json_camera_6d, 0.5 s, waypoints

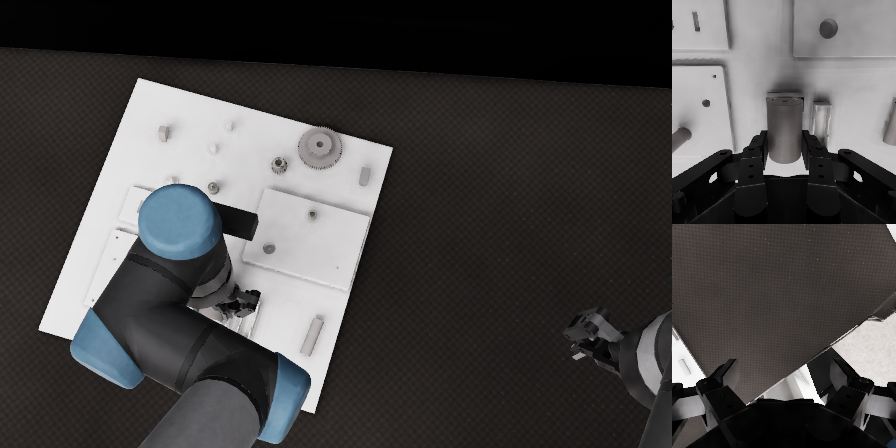R 270 150 791, 1 29 96, 75 63 -20, 85. L -158 104 1067, -2 37 93, 96 27 -8, 31. Camera 1111, 0 -28 -96
{"right": {"position": [0.270, 0.150, 0.791], "rotation": [0.663, -0.717, 0.214, 0.748, 0.632, -0.202], "gripper": 0.085}, "left": {"position": [-0.158, 0.104, 1.067], "rotation": [0.281, -0.887, 0.366, 0.959, 0.270, -0.083], "gripper": 0.031}}

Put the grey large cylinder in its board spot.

{"right": {"position": [0.270, 0.150, 0.791], "rotation": [0.663, -0.717, 0.215, 0.748, 0.632, -0.202], "gripper": 0.085}, "left": {"position": [-0.158, 0.109, 1.071], "rotation": [0.281, -0.905, 0.320, 0.959, 0.271, -0.077], "gripper": 0.000}}
